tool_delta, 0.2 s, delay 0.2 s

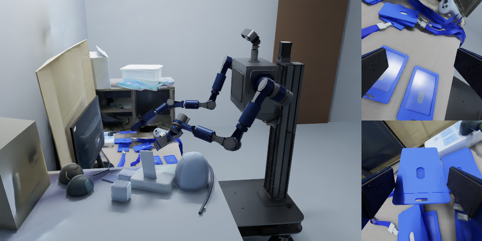R -309 762 1916, -79 49 -38, -10 51 86, 67. L -101 772 1700, -24 61 75, 80 -31 51, 85. Camera 869, 0 34 94, 100 0 0

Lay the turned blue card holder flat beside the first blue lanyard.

R489456476528496540489 L546488499497525460501
